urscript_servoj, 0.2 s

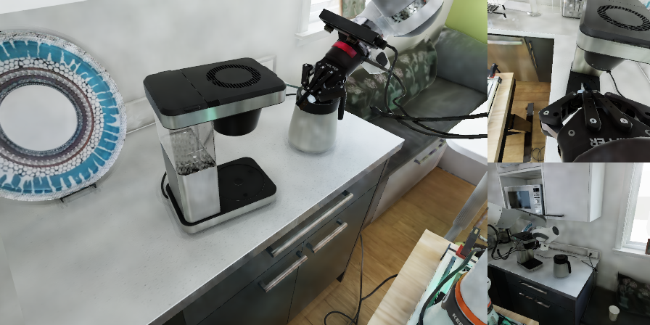R joints -4 -6 -27 -125 49 96 49, 480 -56 452, 18 79 -59, 98 -15 11, 1. Camera 127 490 810, 54 -54 -64, -71 -70 0
servoj([-0.0674, -0.1016, -0.4657, -2.1796, 0.8473, 1.6686, 0.8481])
rq_move(253)

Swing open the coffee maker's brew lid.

servoj([-0.0784, -0.0078, -0.4862, -2.1008, 1.0146, 1.5873, 0.9318])
rq_move(254)
